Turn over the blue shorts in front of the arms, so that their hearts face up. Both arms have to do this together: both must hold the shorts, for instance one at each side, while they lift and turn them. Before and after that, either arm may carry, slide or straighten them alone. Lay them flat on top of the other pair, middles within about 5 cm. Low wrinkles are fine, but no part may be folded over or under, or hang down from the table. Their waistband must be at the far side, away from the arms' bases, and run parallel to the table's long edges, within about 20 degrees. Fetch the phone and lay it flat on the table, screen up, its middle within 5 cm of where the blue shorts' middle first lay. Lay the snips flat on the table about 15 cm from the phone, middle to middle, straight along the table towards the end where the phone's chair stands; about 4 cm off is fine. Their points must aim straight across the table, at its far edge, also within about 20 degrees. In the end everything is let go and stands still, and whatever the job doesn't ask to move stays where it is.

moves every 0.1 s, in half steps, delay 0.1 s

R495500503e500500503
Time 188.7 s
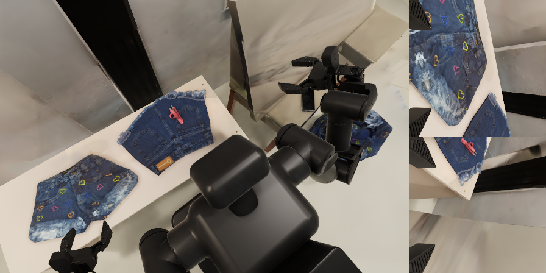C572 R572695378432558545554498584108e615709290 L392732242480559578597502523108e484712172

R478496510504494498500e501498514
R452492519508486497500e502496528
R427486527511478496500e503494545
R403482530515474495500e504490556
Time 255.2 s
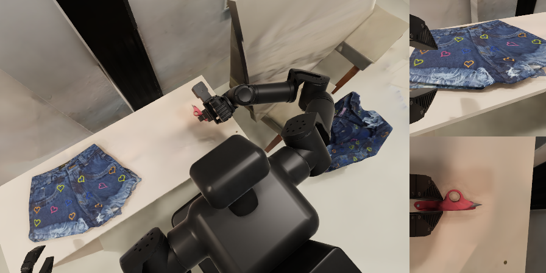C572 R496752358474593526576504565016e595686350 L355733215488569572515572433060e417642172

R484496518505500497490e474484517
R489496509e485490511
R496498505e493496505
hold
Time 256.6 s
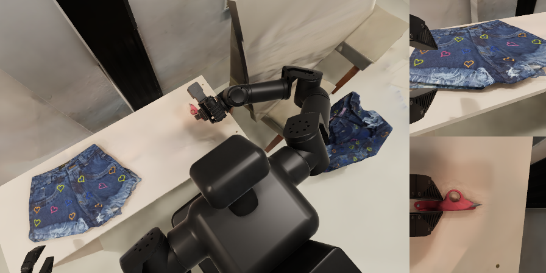C572 R493757362475592529576501565016e591685353 L355733215488569572515572433060e417642172

R503510497
R503506497501502498524
R501504498501500498524e496494505
R501504496498500499520e498492506
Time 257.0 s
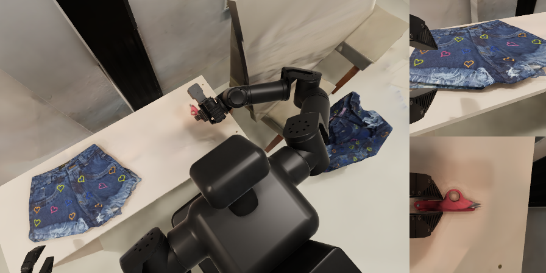C572 R493759361476593529576500565031e591685352 L355733215488569572515572433060e417642172

R502500501500500500508
hold
hold
hold
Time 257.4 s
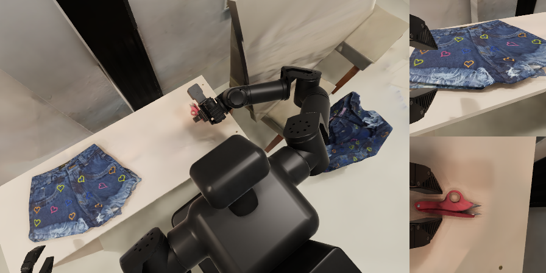C572 R493759361475593529576500565038e591685353 L355733215488569572515572433060e417642172

hold
R502488494500500500540
R505476491500500500540
R503482497500500500533
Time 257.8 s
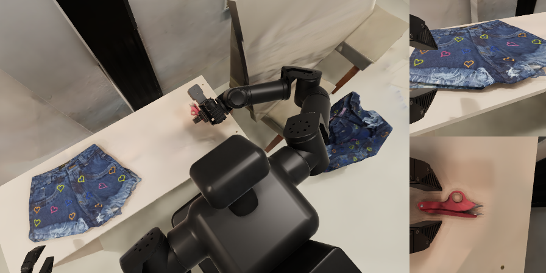C572 R494758360476593528576500565056e591684353 L355733215488569572515572433060e417642172

R501480498500500500540
R504476495500500500532
R505470494502500501522
R505470494502500501510
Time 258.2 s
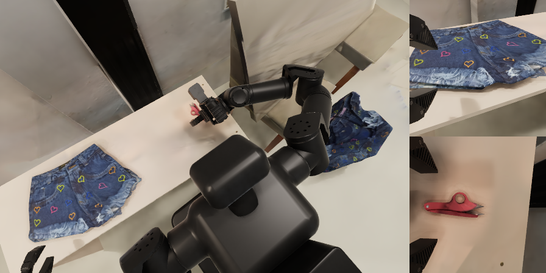C572 R495754359476593528576500565101e592683353 L355733215488569572515572433060e417642172

R505472494
R504472495
R504470495e505476510
R501480498e502476510
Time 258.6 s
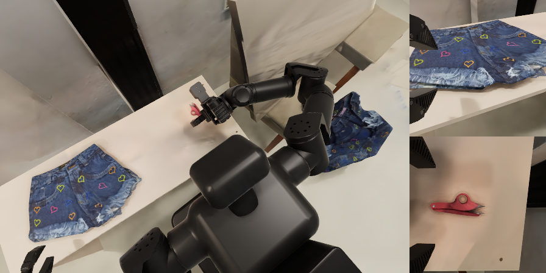C572 R497748357476593528576500565108e593681354 L355733215488569572515572433060e417642172

R502492501
hold
hold
hold
